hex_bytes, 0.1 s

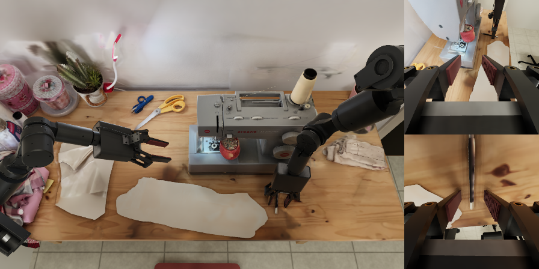R 264 1033 277, -2 98 -17, 99 -1 -15, 48. L -115 836 380, 73 67 14, 19 -1 -98, 45. Camera 1050, 0 88 47, 100 0 0

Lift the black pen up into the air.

8038088108077FF7FE6AA80080080080080080079E
